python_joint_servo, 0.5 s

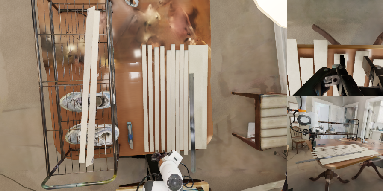R joints 16 13 -7 -163 12 176 -5, 341 35 23, -1 -1 -100, -3 100 -1, 37. Camera 792 244 1122, -9 -9 -99, 0 -100 9
arm.servo_j([0.286, 0.230, -0.125, -2.849, 0.211, 3.072, -0.085])
arm.gripper.move(0.037)

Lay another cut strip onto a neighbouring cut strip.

arm.servo_j([0.116, 0.160, -0.124, -2.930, 0.203, 3.092, -0.247])
